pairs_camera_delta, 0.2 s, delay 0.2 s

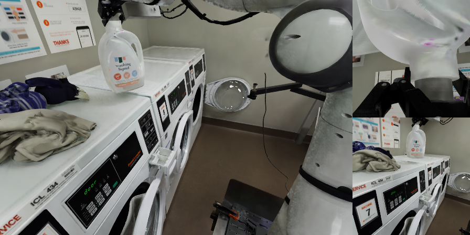R -245 -362 625, -60 25 76, -65 40 -64, 56. Camera 349, 0 -85 -53

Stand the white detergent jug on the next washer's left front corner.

position x=+23 y=-38 z=+52 rotation rx=+0.5 ry=-0.5 rz=-0.2 grip=-40
